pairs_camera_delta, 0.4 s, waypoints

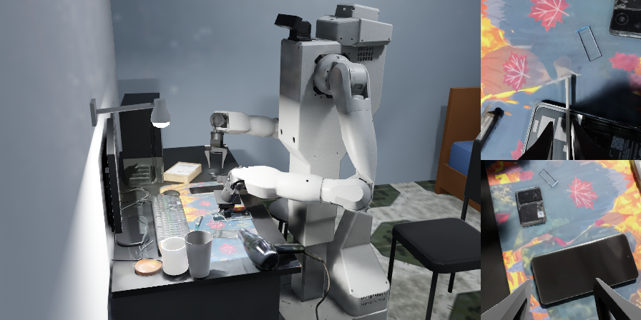R -109 27 2128, -2 98 -17, -100 -1 4, 55. L -80 202 1918, -34 63 70, 91 3 41, 16. Camera 879, 0 -94 -34

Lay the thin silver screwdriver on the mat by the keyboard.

R: position x=+0 y=+0 z=+0 rotation rx=+0.8 ry=-0.1 rz=-0.1 grip=+1 | L: position x=+0 y=+10 z=+5 rotation rx=+0.0 ry=+0.5 rz=+0.0 grip=+1
